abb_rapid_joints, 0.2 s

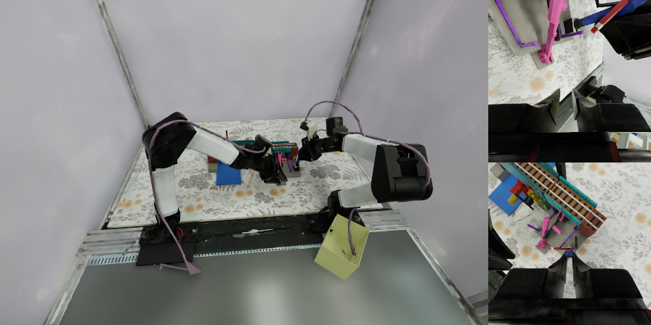R joints -2 60 33 -19 -34 -29, 270 -232 112, 60 53 -60, 65 -76 -2, 9. L joints -63 101 55 6 6 -61, 168 -126 88, 26 -73 -63, -20 -68 71, 28. Camera -381 67 707, 73 -6 -69, -8 -100 0
T_ROB_R: MoveAbsJ [-2.4,60.4,33.0,-19.2,-33.6,-28.7], vmax, fine, tool0;
T_ROB_R: g_MoveTo 9.5;
T_ROB_L: MoveAbsJ [-62.9,100.7,55.2,6.3,6.4,-61.4], vmax, fine, tool0;
T_ROB_L: g_MoveTo 28.2;

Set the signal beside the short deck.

T_ROB_R: MoveAbsJ [-7.3,68.6,40.9,-31.9,-45.6,-50.1], vmax, fine, tool0;
T_ROB_R: g_MoveTo 0.0;
T_ROB_L: g_MoveTo 29.0;
